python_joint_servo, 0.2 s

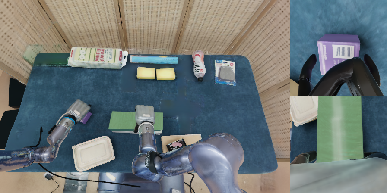R joints 109 -85 10 -102 40 67 -38, 386 22 135, -15 47 -87, 98 0 -18, 88, tips -12 80 134, -18 154 142, -26 78 90, -36 77 70, -51 84 61. L joints -55 -77 8 -85 39 46 40, 435 326 32, -12 5 -99, 89 -44 -13, 88, tips 27 73 133, 40 148 140, 37 73 85, 46 78 65, 62 74 56. Camera 230 -13 859, 36 0 -93, 3 -100 1
right.servo_j([1.899, -1.483, 0.182, -1.774, 0.699, 1.163, -0.661])
right.gripper.move(0.088)
right.move_thumb(-0.012, 0.080, 0.134)
right.move_index(-0.018, 0.154, 0.142)
right.move_middle(-0.026, 0.078, 0.090)
right.move_ring(-0.036, 0.077, 0.070)
right.move_little(-0.051, 0.084, 0.061)
left.servo_j([-0.958, -1.350, 0.137, -1.475, 0.689, 0.809, 0.698])
left.gripper.move(0.088)
left.move_thumb(0.027, 0.073, 0.133)
left.move_index(0.040, 0.148, 0.140)
left.move_middle(0.037, 0.073, 0.085)
left.move_ring(0.046, 0.078, 0.065)
left.move_little(0.062, 0.074, 0.056)

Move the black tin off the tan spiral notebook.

right.servo_j([1.900, -1.483, 0.183, -1.778, 0.699, 1.167, -0.658])
right.gripper.move(0.096)
right.move_index(-0.018, 0.154, 0.143)
left.gripper.move(0.096)
